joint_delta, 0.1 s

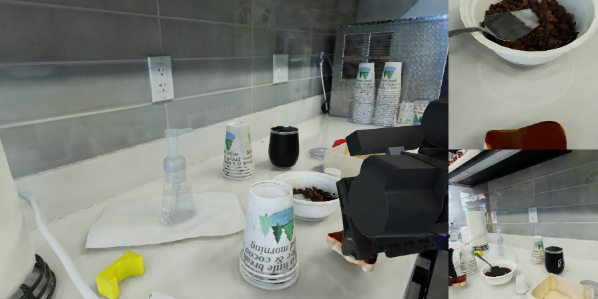R joints 59 88 57 -54 54 84, 231 170 43, 72 -38 -58, -46 -89 1, 51. Camera 72 540 315, 76 -57 -31, -61 -79 -3

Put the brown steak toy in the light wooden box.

R469427536459497447479
